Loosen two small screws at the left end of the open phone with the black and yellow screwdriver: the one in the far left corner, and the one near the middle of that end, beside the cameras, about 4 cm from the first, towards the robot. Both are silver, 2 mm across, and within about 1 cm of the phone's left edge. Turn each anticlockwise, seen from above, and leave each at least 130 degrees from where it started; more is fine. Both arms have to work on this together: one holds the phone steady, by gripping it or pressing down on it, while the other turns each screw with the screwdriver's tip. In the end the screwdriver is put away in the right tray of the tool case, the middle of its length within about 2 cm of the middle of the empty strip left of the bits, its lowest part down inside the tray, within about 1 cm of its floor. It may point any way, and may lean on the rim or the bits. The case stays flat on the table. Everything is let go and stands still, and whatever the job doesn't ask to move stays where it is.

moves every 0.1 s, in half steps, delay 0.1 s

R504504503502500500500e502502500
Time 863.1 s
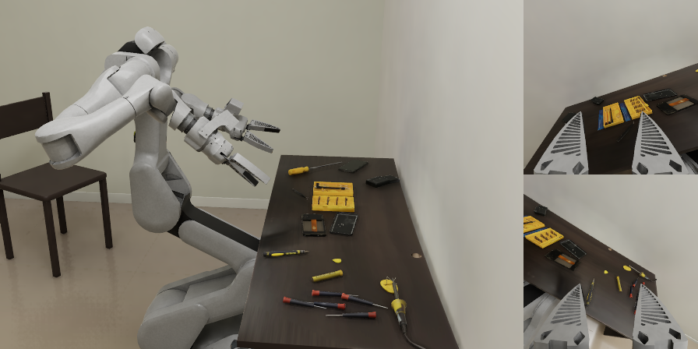C520 R498640627577563493524460412119e379608585 L511648758593535490479530407119e353604801

R515516505510502502500e504506501
R533530510518504503500e509512504
R545546512524504504500e516516503
R555558512528504505500e515520505
R557574512529506507500e519520506
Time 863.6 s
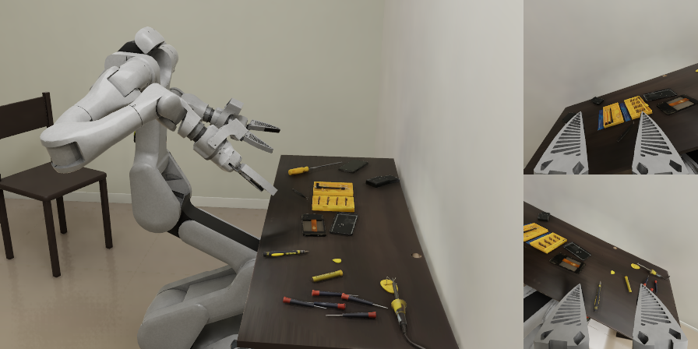C520 R504649631574567501525474407119e381611586 L511648758593535490479530407119e353604801

R555584510525506509500e522520504
R552590505521504508500e520518504
R544592502517502507500e515516505
R531592500511500506500e511514504
R523582498508500503500e508510503
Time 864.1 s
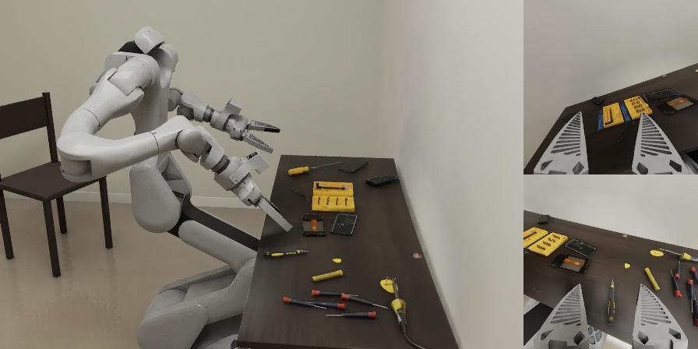C520 R514674635568572514524496403119e384616588 L511648758593535490479530407119e353604801

R515562497506500503500e506506503
R509536496e506504501
R507510495e504502499
R505500497
R505500497
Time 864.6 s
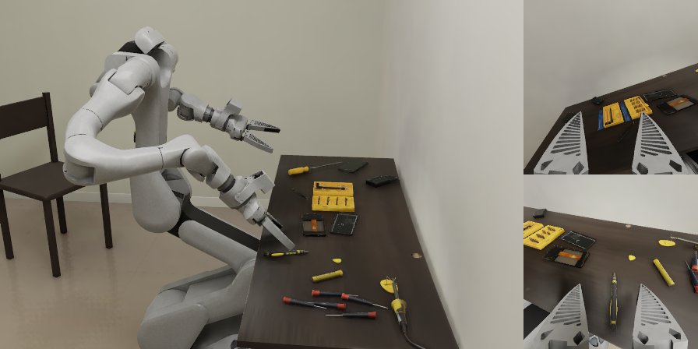C520 R515686635566573517524501403119e385617588 L511648758593535490479530407119e353604801

R503500496
R503498496
hold
hold
R503502496500500500460
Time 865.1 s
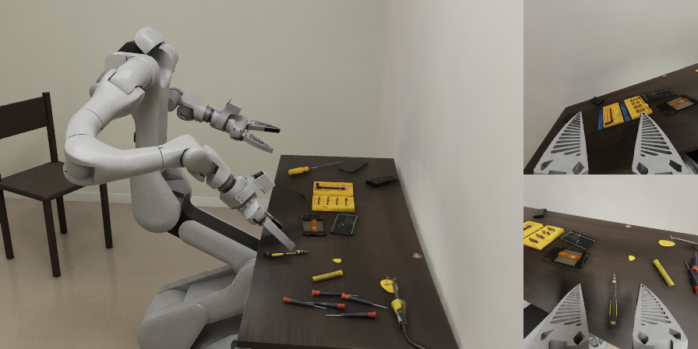C520 R516686635566573517524500403119e385617588 L511648758593535490479530407119e353604801

R503504496500500500460
R502504498500502500460
R502506500500502500461
R502504500500502500470
R502506498500502500493
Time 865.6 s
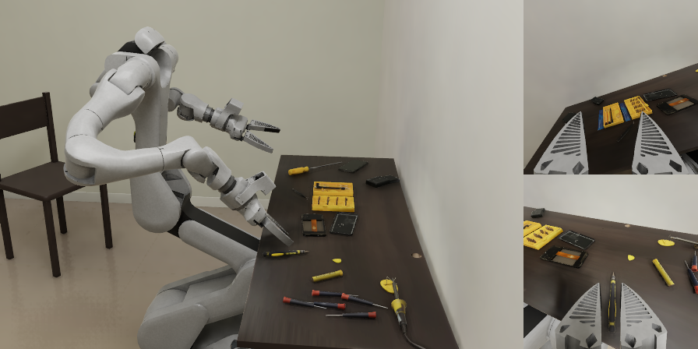C520 R516687635566573516523500403038e385618588 L511648758593535490479530407119e353604801

R502506498
R502506498
R502504498500502500500
R502504498
R502504500502502500500
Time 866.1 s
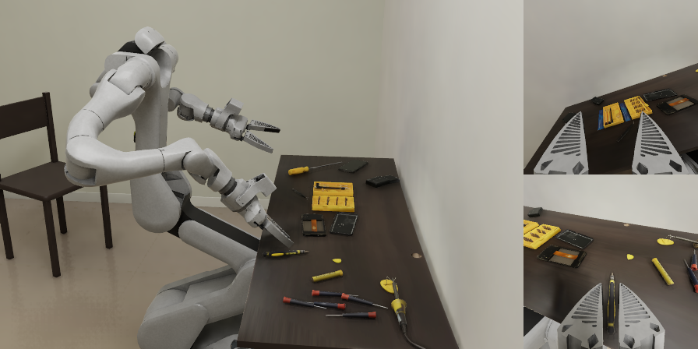C520 R517688634567573515522500403034e386618589 L511648758593535490479530407119e353604801

R502506500
R502506500500504500500
R502506500
R502504502
R502504502
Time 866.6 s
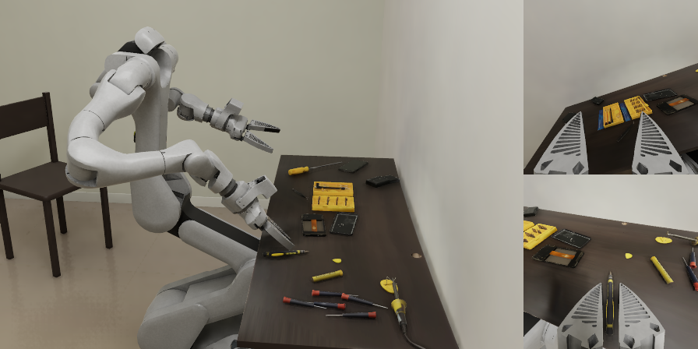C520 R517689633567573513520500402034e386619589 L511648758593535490479530407119e353604801

R502506500502502500500
R502504500
R500504500
R500506500
R498508502
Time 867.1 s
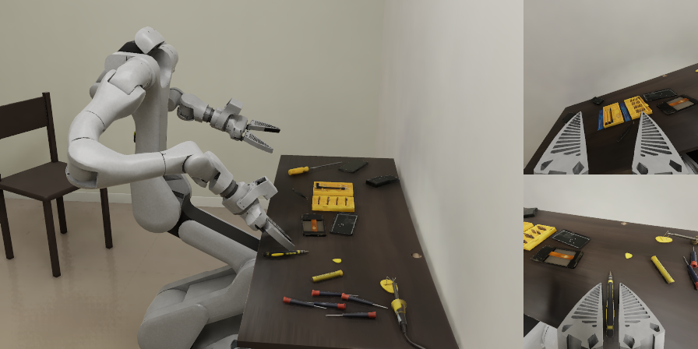C520 R518690633567573513519500402034e386620589 L511648758593535490479530407119e353604801

R500508502
R500508502
R500506502
R500506502
R500506502
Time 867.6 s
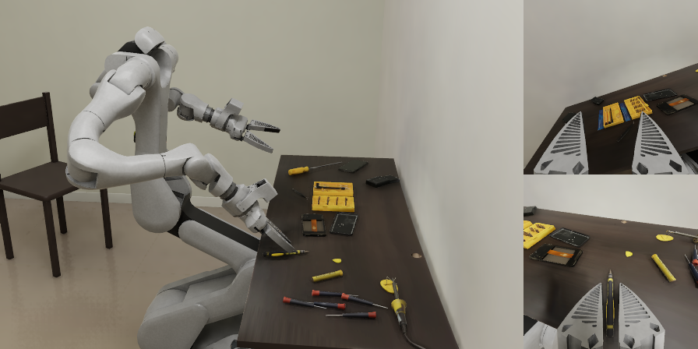C520 R517692633567573513519500402034e386620590 L511648758593535490479530407119e353604801

R500506502
R500506502
R500506502
R500504502
R500504502
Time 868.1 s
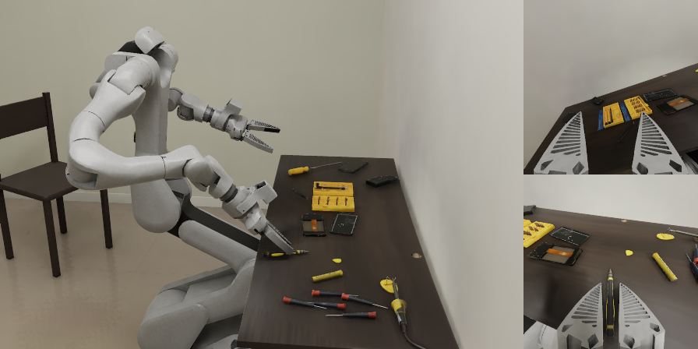C520 R517693633567573513519500402034e386620590 L511648758593535490479530407119e353604801

R500506502
R500504502
R500504502
R500504502
R500504502
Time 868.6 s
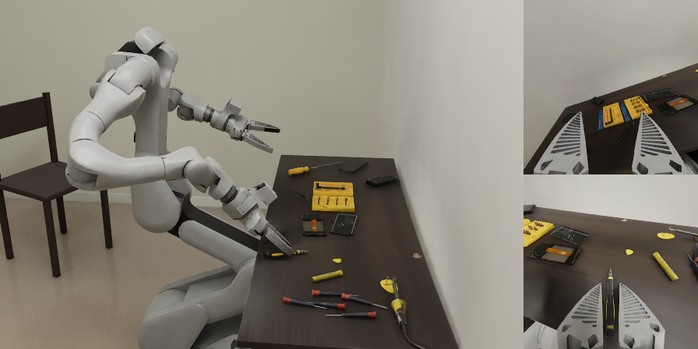C520 R517694633567573513519500402034e386620590 L511648758593535490479530407119e353604801

R502504502
R500504502
R500502500
R500504502
R500506502
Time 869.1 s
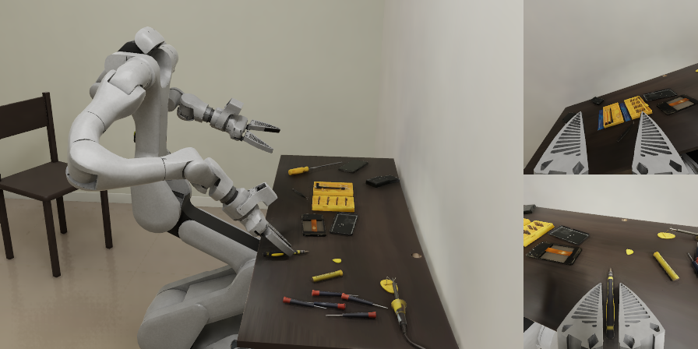C520 R518695633567573513519500402034e386621590 L511648758593535490479530407119e353604801

R500506502
hold
R500504502
R500504502
R500504502
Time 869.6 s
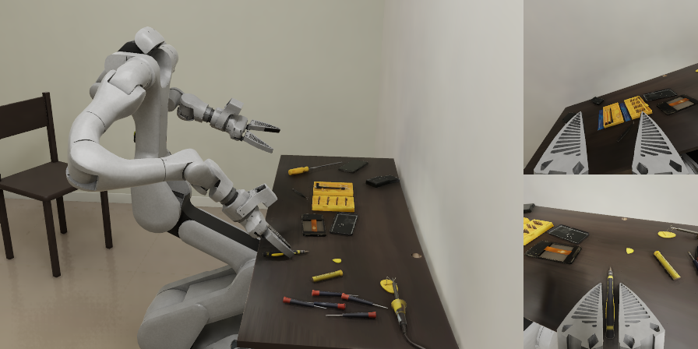C520 R518696633567573513519500402034e386621590 L511648758593535490479530407119e353604801

hold
R500504502
R500504502
R500504502
R500500500
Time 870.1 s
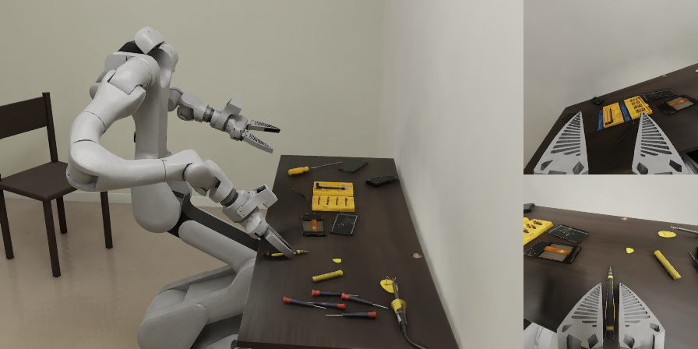C520 R518696633567573513519500402034e386621590 L511648758593535490479530407119e353604801

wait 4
R500500502
R500500502500500500465
R500500502500500500465
R498500502500500500485
R498500502500500500490
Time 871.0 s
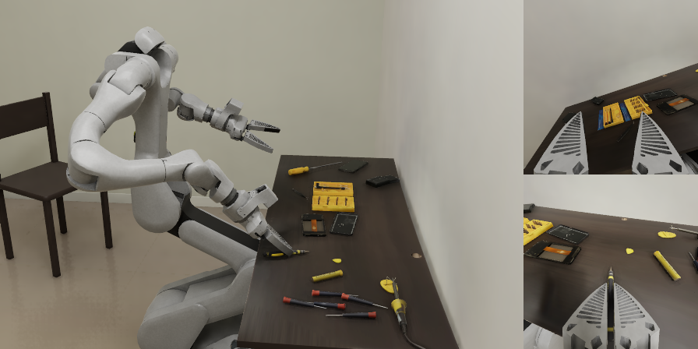C520 R518696633567573513519500402011e386621590 L511648758593535490479530407119e353604801

R500500500500500500490
R500500500500500500490
R500488500
R500476500
R498466502
R495462503
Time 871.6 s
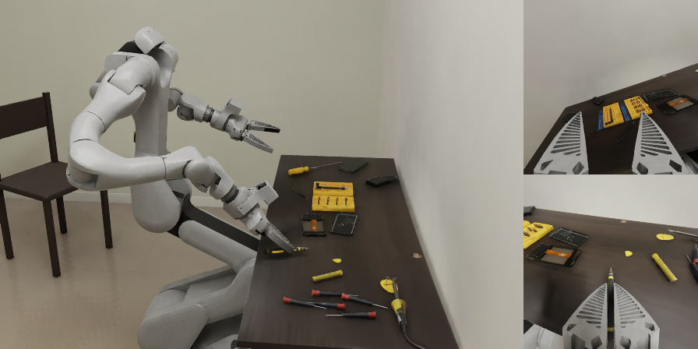C520 R518692633568573513519500402011e386620590 L511648758593535490479530407119e353604801

R495478503
R497496504
hold
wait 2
R505496505506504499490e499506504
R521486518523514496490e497524518
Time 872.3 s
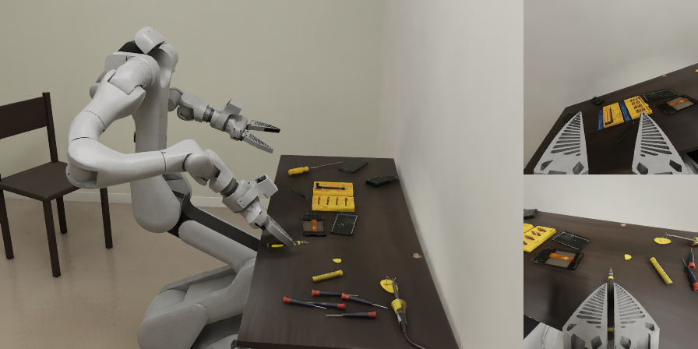C520 R518688633567573513519501402011e386621590 L511648758593535490479530407119e353604801

R548470529544528494490e495548536
R573454536563542491490e500568555
R593438535577552488490e507580572
R604428531587556490490e516584588
R607428528593556493490e531584599
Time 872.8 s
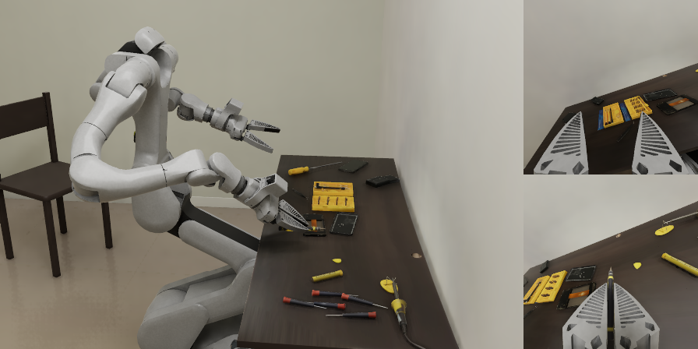C520 R532679643577559525490549414011e387633602 L511648758593535490479530407119e353604801

R603430527594552497490e542574603
R590442529589544502490e547560600
R576454530577534504490e546546590
R558466529558524505490e540530572
R535480519536514503490e526516546
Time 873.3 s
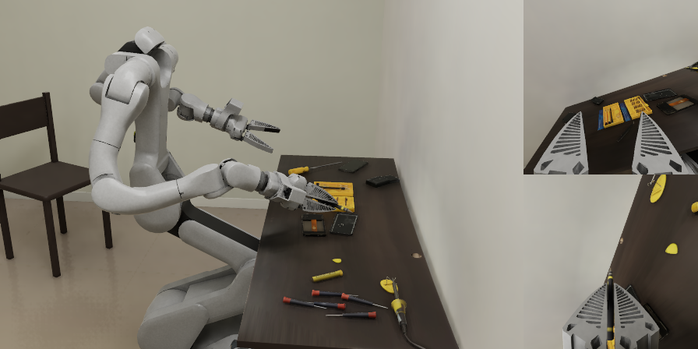C520 R553666652587539531466592479011e395649624 L511648758593535490479530407119e353604801

R517490507516506501490e511506520
R506498499
hold
R502502498
R502502498
R500504498
R500502498
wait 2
L503502496e502506498
L509510485502504498500e509520498
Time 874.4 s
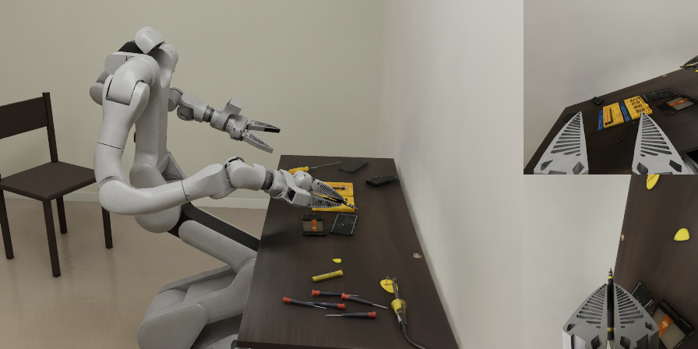C520 R556664654588537531464593491011e398651629 L511648758593535490479530407119e354605800

L518520471504508499500e520540493
L527528450505512497500e532562492
L539534432507514495500e547578488
L547538413509518496500e564590485
L552538394511524494500e579596480
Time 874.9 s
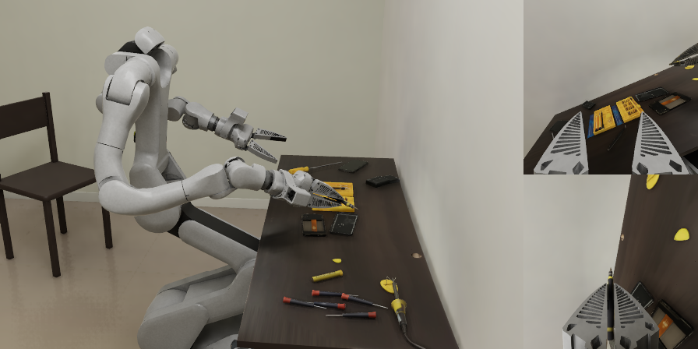C520 R556664654588537531464593491011e398651629 L516655746592534482470534411119e361618798

L558534374516528491500e592596476
L559530358520530489500e609594473
L559522348527534489500e624588470
L557514346531534485500e634576468
L554506349536534480500e640562467
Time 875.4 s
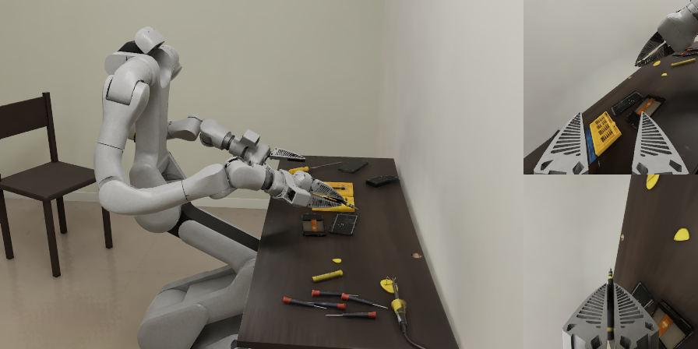C520 R556664654588537531464593491011e398651629 L528665709587533463451552430119e386640791

L551500357541534477500e643546465
L549492369543530475500e643532465
L545486388544526473500e638518467
L545482409544522471500e629504471
L544480427542518469500e619494473
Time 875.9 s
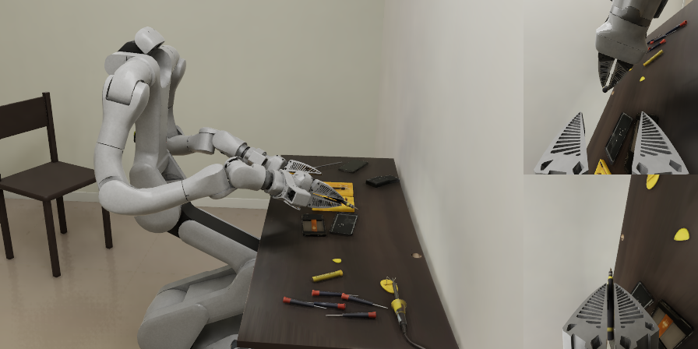C520 R556664654588537531464593491011e398651629 L537666674581533451449581470119e419650782

L545476445540514469500e606488477
L540476461536510472500e589484480
L536478472529506477500e572484483
L530482483522504482500e553486487
L520486493512502488500e532490494
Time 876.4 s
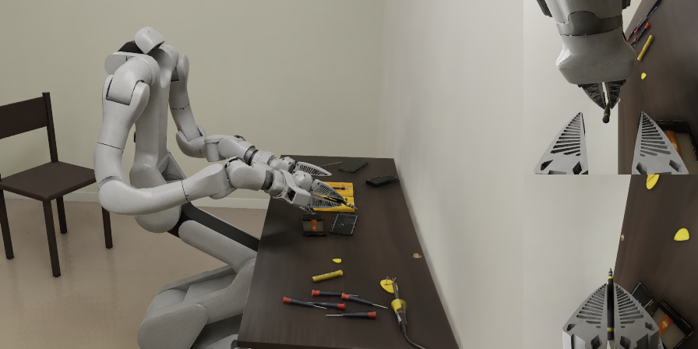C520 R556664654588537531464593491011e398651629 L544661661583529452468595503119e441647777

L510494500505500495500e514496499
L504500503
hold
hold
hold
L502500500500500500460
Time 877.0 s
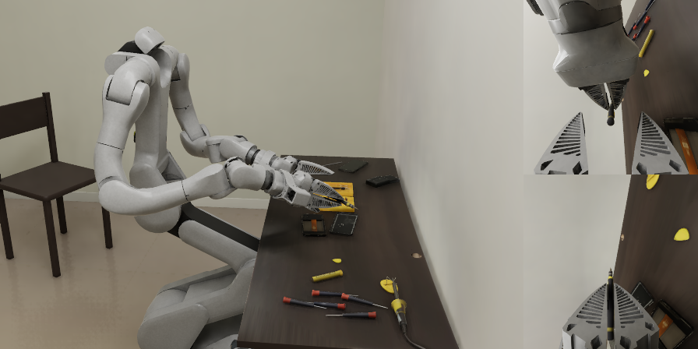C520 R556664654588537531464593491011e398651629 L546660660583528452472596506119e444646776

L502500500500500500460
L500500500500500500460
L500500500500500500460
L500500500500500500460
L500500500500500500461
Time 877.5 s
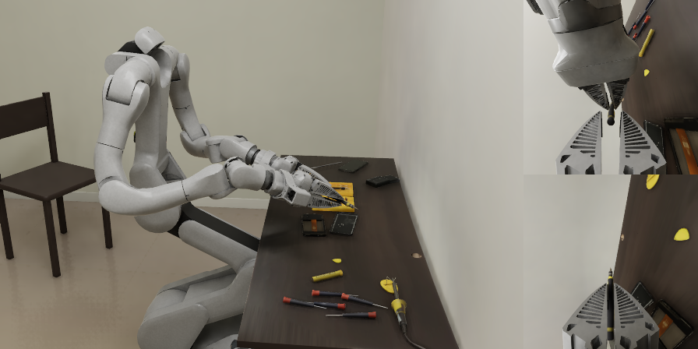C520 R556664654588537531464593491011e398651629 L546660660583528452472596506032e445646776

L500500500500500500476
L500500500500500500486
L500500500500500500486
L500500500500500500486
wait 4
R500500500500500500522
R500500500500500500522
R500500500500500500518
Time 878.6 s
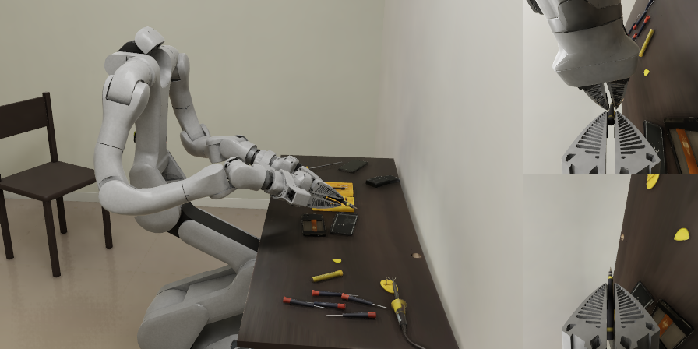C520 R556664654588537531464593491020e398651629 L546660660583528452472596506015e445646776

hold
hold
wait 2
R489496496
R479492492
R473488491
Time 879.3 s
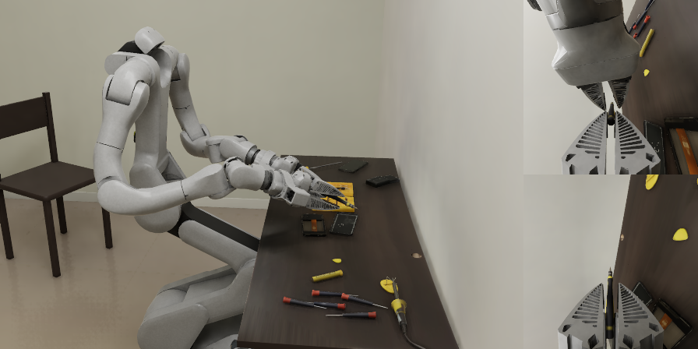C520 R555663653588537531464593491030e397650629 L546660660583528452472596506015e445646777

R475492493
R482496497492494497500 L501500506506506501490
R486498497485486493500 L499498514514512503490
R489500496480480488500 L502490521518518501490
R487506495478478488500 L504488525520522500490
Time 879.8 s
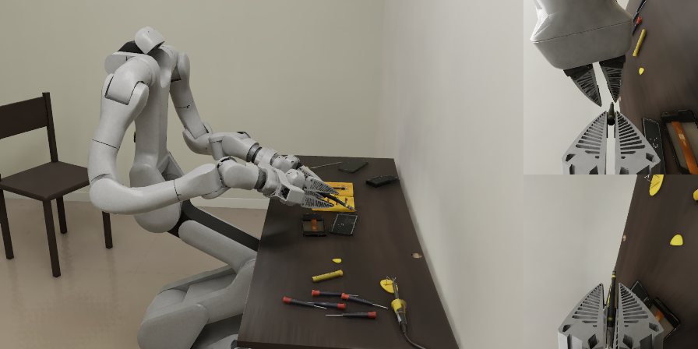C520 R551661652587535534469594484030e394649625 L546661662580533450471595514015e447644781

R489508496483486493500 L503490519514516499490
R490510500483486493500 L503492519514516499490
R489508504481480490500 L500496522516520501490
R492510501483484493500 L504490521514514501490
R494508501483486491500 L500492520514514499490
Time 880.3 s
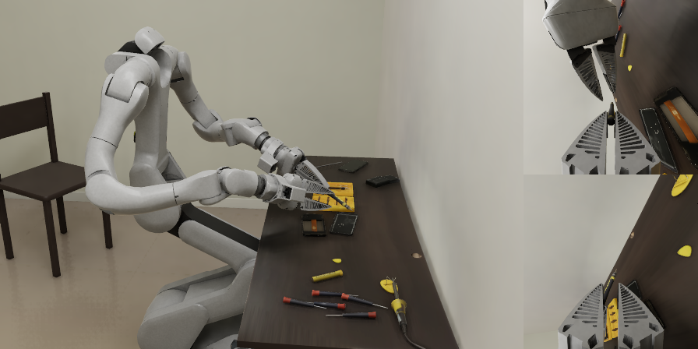C520 R548663653584533543480592467030e394645616 L546660668572541443473591532015e454634794

R493508507482482489500 L498492522516520501490
R493510507483484491500 L502494523514516501490
R492510509483484493500 L502492525514516499490
R491512515481480490500 L497496526516518499490
R494512513483484491500 L502494525514516499490
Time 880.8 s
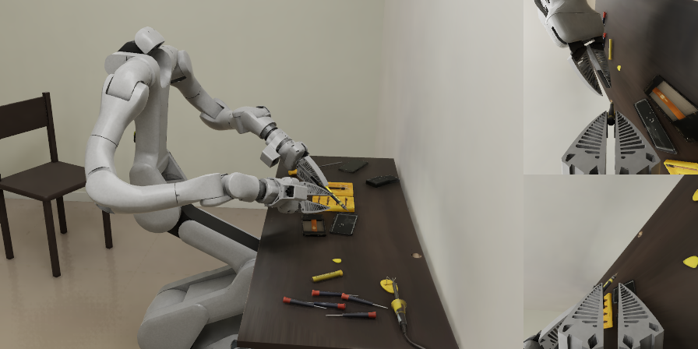C520 R546664655580533550494588452030e396642610 L546660674563550440478585547015e459624803

R494514513483484491500 L500496522516516501490
R493516517481480490500 L501496527518518501490
R494514513483484493500 L505494525514516499490
R495512513481484490500 L503496527516516499490
R492516519480482488500 L501498529518518501490
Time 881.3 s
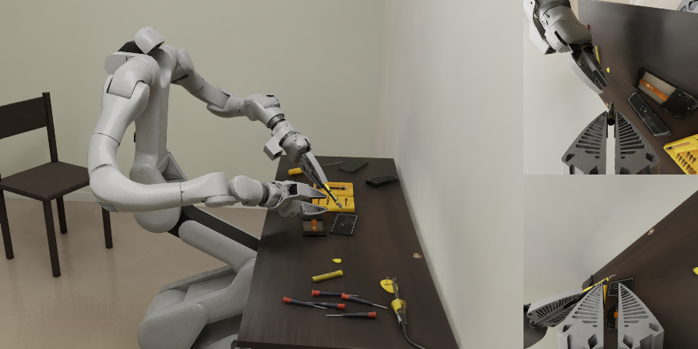C520 R545668659575534556509580440030e399640606 L545661680553559439485578561015e463613809

R495514515483484491500 L506494523514516501490
R495514515485484491500 L504496523514514501490
R495516517483482491500 L502498525516516501490
R497514516483484491500 L502496523516516501490
R497514516483484491500 L500498522516516501490
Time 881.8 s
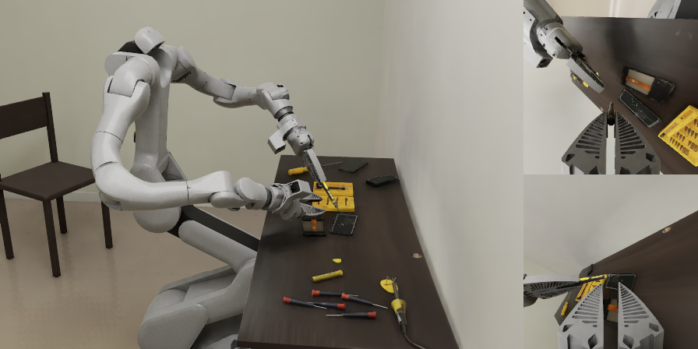C520 R543672665569536563525569432030e402638603 L546661686544568441493568573015e467604811

R497516518483484491500 L498498520516516501490
R501514516483484491500 L500498520516514501490
R501512516484484489500 L499498518516514503490
R501512514482484489500 L497498516516516503490
R501512514484484489500 L499496514516516503490
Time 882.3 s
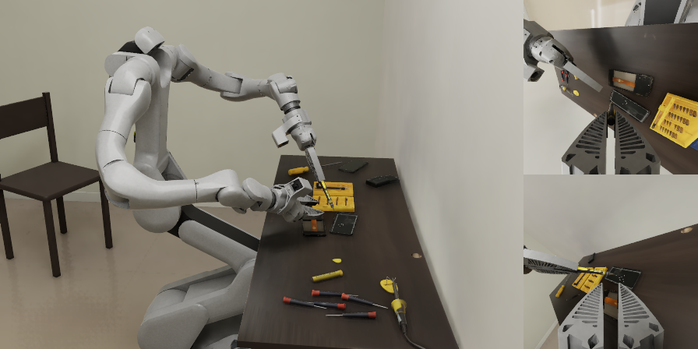C520 R541677670562540567540557428030e406636601 L545662692535577447502556583015e472597810

R501512514484484489500 L500498512518516503490e532460481
R501514514482484489500 L500498512518516501490e534454480
R501512514484484489500 L508486514514514499490
R503510515484484489500 L504490511516514501490
R504512513484484489500 L498498510518514503490
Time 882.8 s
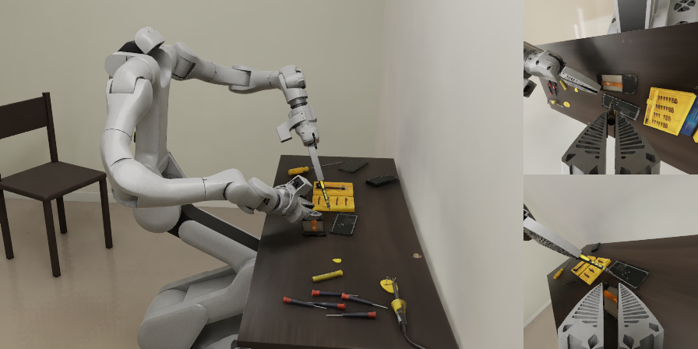C520 R540682676556545570556542429030e411635600 L545663697527586457511542590015e479589805

R504510513483486491500 L499496506516514503490e532450471
R505504505489492494500 L500494500508508501490e521448486
R503504507491490494500 L510480500508506499490
R500510510487488492500 L505490505512508502490
R505508507487488492500 L500496502512512502490
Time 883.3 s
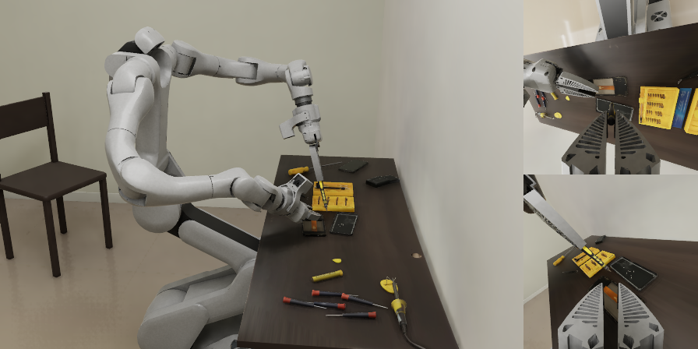C520 R539685679551549571566531431030e415634599 L545664700521592466518531593015e485580799

R502506509489488492500 L496498501512510502490e519452473
R505506505489490492500 L496498499512508502490e520444471
R504506503489490494500 L511482498510508500490
R504506503489490494500 L505486495508508501490
R506506501489492494500 L498498498508508501490
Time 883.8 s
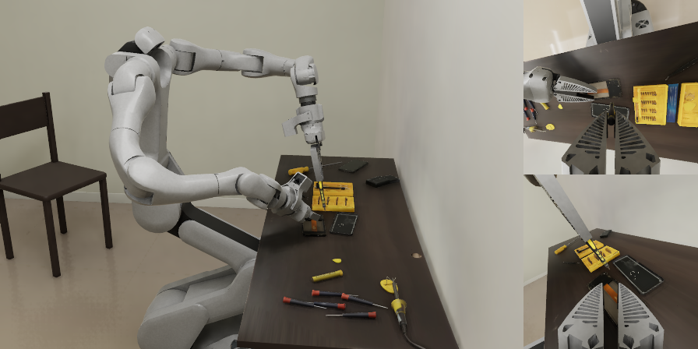C520 R539688682547553571574521436030e419633599 L545665701516595475524521595015e490571792

R504504503491492494500 L496500499508506501490e511456472
R504502503493494495500 L494500499508506501490e509448473
R504502501493494495500 L509480494504504499490
R502504500493492495500 L503488492506504501490
R502502500493492495500 L496498497508506501490
